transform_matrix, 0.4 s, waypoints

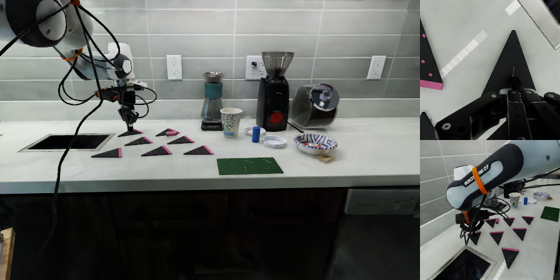R 516 546 22, 0 1 -100, -24 97 1, 1. Camera 261 -426 351, 53 76 -38, 82 -58 0
matrix: -0.970 -0.242 -0.003 0.516 -0.242 0.970 0.014 0.546 0.000 0.015 -1.000 0.022; gripper: 0.001

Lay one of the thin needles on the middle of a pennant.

matrix: -0.970 -0.241 -0.008 0.515 -0.241 0.970 0.004 0.542 0.006 0.006 -1.000 0.024; gripper: 0.000
